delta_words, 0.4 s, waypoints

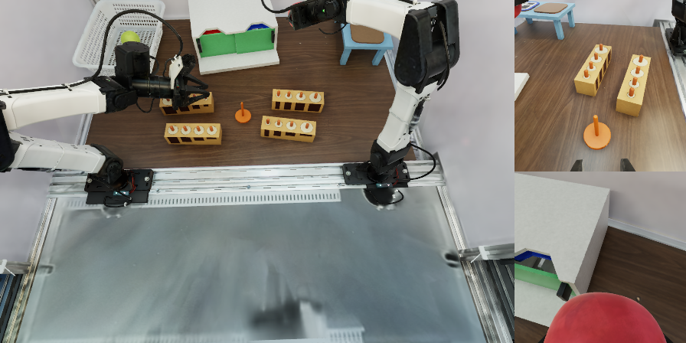R 136 555 784, -34 62 71, 90 0 43, 63. L -153 568 490, 90 37 23, 24 1 -97, 23. Camera 746, 0 92 39, 100 0 0

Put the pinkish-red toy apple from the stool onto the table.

R left 49 down 2 near 36 tipaway 1 ccw 7 tipleft 1 close 40 L left 2 down 8 away 1 tipnear 2 tipleft 1 open 1
